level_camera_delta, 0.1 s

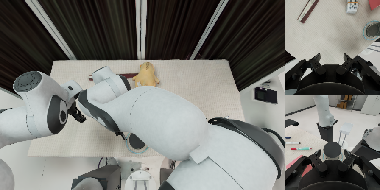R -30 716 83, 39 65 -65, -86 0 -51, 85. L -291 675 171, 0 100 0, 71 0 -70, 85. Camera 848, 1 93 36, 100 -2 0

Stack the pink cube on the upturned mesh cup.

R503487499499500499500 L500500500500500500501
